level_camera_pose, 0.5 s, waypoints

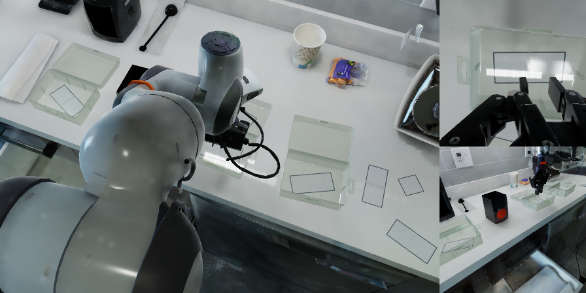R 1 880 472, 1 100 -1, -95 1 30, 26. Camera 962, 0 89 45, 100 0 0
R500720368501600499405501530026

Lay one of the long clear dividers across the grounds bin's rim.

R501737368500600500405500530026
